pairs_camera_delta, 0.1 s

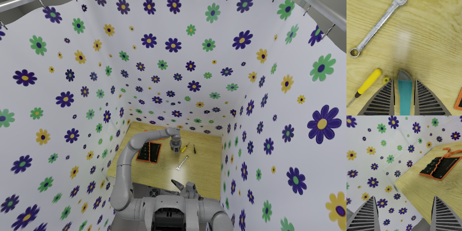R -40 504 1015, -85 -15 50, 52 -15 84, 119. L 22 321 1353, 0 53 85, -100 6 -4, 44. Camera 1293, -1 -62 -79

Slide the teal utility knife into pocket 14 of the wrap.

L: position x=-1 y=+2 z=+6 rotation rx=+0.1 ry=-0.3 rz=-0.1 grip=+2
